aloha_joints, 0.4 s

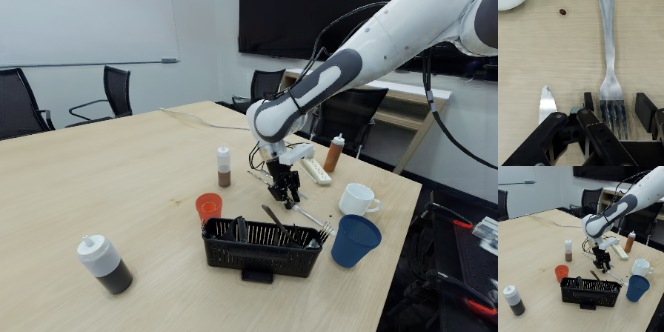R joints 1 64 6 -74 2 104 9, 550 84 15, -59 8 -81, 11 99 1, 46. Camera 409 534 465, 49 -66 -57, -78 -62 4
[0.011, 1.120, 0.110, -1.297, 0.033, 1.808, 0.165, 0.53]

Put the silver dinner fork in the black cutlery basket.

[0.011, 1.125, 0.111, -1.291, 0.033, 1.808, 0.165, 0.52]
